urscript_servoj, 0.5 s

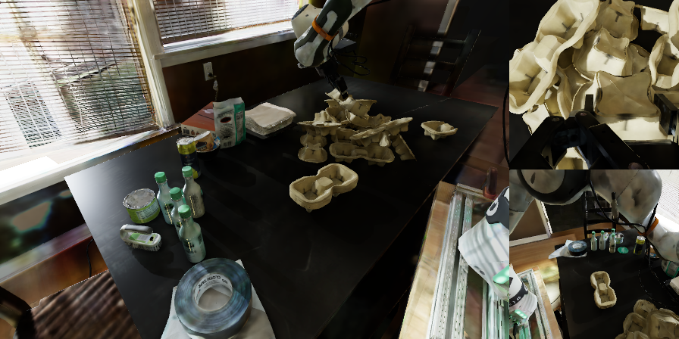R joints -13 46 -25 -85 -19 122 -66, 517 -478 194, -36 -44 -82, -74 67 -3, 61. Camera 199 506 540, 50 -64 -58, -80 -59 -4
servoj([-0.2322, 0.8082, -0.4366, -1.4905, -0.3400, 2.1296, -1.1591])
rq_move(79)

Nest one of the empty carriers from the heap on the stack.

servoj([-0.2076, 0.7594, -0.4463, -1.5504, -0.3467, 2.1071, -1.1814])
rq_move(196)
